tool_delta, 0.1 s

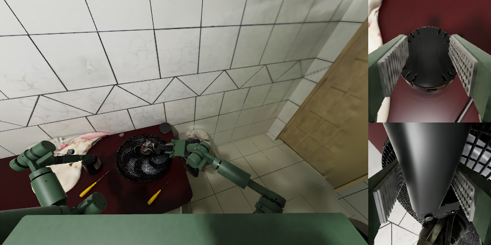R -117 709 507, -62 64 45, -9 51 -86, 47. L -637 709 440, -7 81 58, 99 0 12, 43. Base. Camera 846, 0 68 74, 100 0 0

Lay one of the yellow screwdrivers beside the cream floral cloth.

R500500500500500500455 L500500500500500500502 B500500500
